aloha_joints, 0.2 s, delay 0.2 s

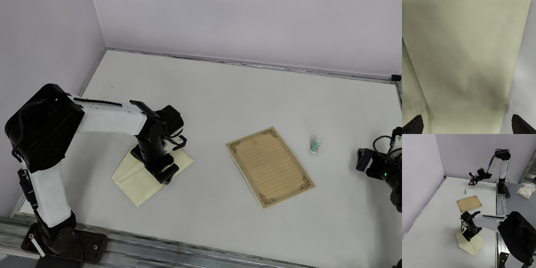R joints -4 98 22 45 -7 7, 381 -406 50, 85 5 -52, 3 99 15, 92. L joints -37 103 59 -44 0 -1, 245 220 24, 2 -1 -100, -59 -80 -1, 91. Camera -215 9 863, 59 10 -80, 16 -99 0
[-0.639, 1.804, 1.028, -0.765, 0.001, -0.020, 0.99, -0.071, 1.718, 0.385, 0.782, -0.114, 0.115, 1.00]

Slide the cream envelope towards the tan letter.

[-0.639, 1.845, 1.022, -0.743, 0.001, -0.019, 0.98, -0.071, 1.718, 0.385, 0.782, -0.114, 0.115, 1.00]
